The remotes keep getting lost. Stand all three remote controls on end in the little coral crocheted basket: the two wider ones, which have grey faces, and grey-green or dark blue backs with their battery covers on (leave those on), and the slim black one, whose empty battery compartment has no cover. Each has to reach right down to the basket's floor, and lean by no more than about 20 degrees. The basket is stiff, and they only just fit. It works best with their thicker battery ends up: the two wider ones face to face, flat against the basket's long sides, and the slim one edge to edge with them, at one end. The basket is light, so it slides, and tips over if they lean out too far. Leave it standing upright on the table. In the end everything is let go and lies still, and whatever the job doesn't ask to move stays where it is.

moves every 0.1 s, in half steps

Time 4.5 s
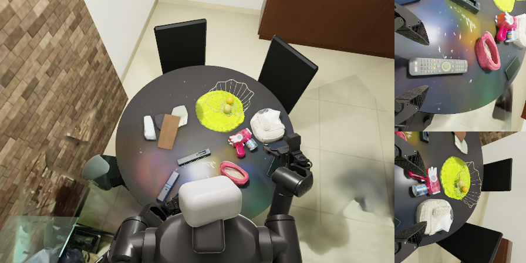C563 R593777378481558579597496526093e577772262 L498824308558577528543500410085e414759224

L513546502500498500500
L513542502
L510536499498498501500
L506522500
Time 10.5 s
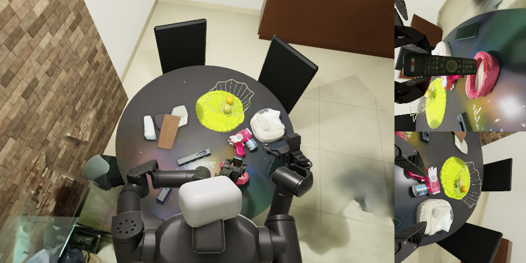C563 R593777378481558579597496526093e577772262 L551788351538570560409517538047e440746311

L520504508514514512490
L521504508512514511490
L517502507509510508490
L514504504508508506490
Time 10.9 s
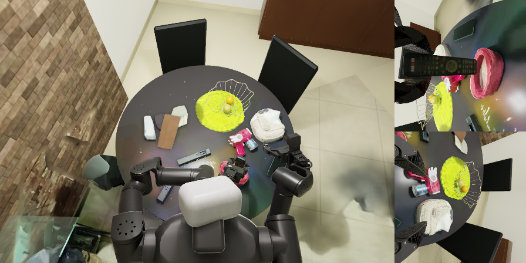C563 R593777378481558579597496526093e577772262 L554789352539568562412507547047e443743313

L511508503508508506490
L509510503507508508490
L509508503507508508490
L508504504505504503490
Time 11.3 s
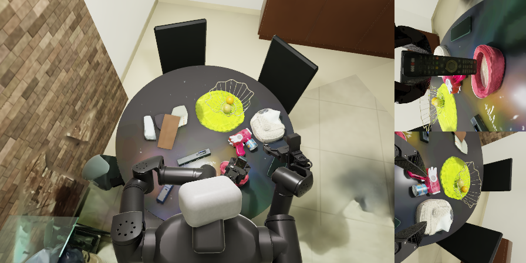C563 R593777378481558579597496526093e577772262 L556791352539567563414501552047e445742314

L504500501
hold
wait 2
L500506500
L500512500
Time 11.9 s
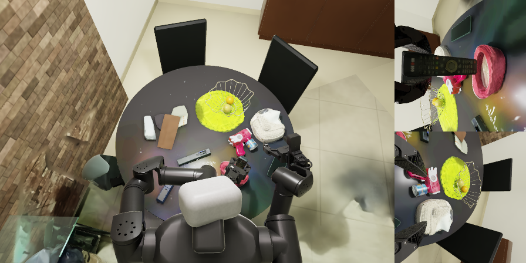C563 R593777378481558579597496526093e577772262 L556791352539566564414501552047e445743314

L499516498
L499516498
L499516498
L497516499
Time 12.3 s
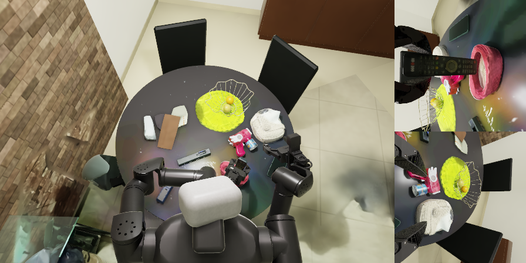C563 R593777378481558579597496526093e577772262 L556794352539566564414501552047e445744313

L498516501
L498516501
L496516501
L497516499
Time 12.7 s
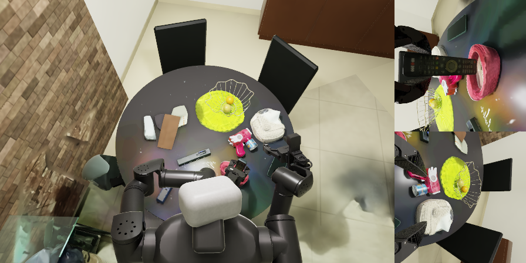C563 R593777378481558579597496526093e577772262 L556797352539566564414501552047e445745312

L497516499
L496514501
L501514502
L503514503
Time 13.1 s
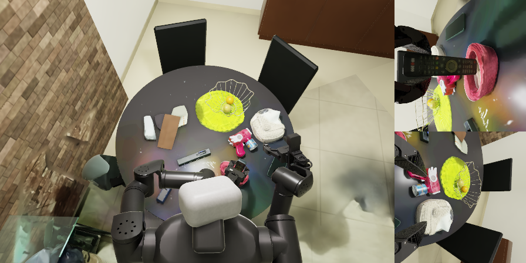C563 R593777378481558579597496526093e577772262 L556800352539567564414501552047e445746312

L507514502
L509512501498500501490
L509512503
L507508502
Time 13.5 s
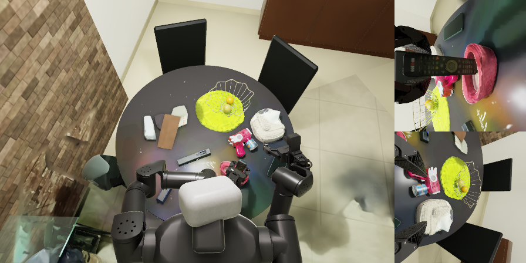C563 R593777378481558579597496526093e577772262 L558802352539567563414501551047e447746311

L504510501
L502512499
L501514497
L500508500
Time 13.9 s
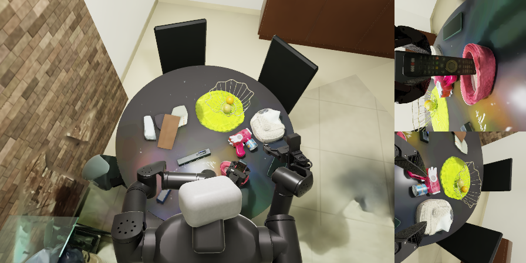C563 R593777378481558579597496526093e577772262 L558804353539567563414501551047e448747311

L499506498
L500500500
hold
hold
hold
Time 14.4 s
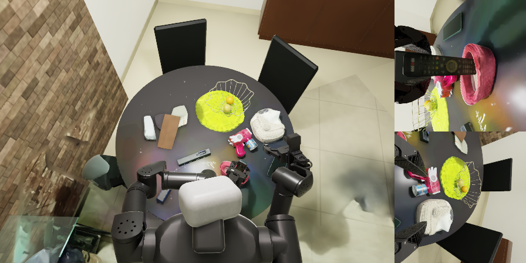C563 R593777378481558579597496526093e577772262 L558804353539567563414501551047e448747311

hold
L500500500500500500515
L500500500500500500515
L500500500500500500513
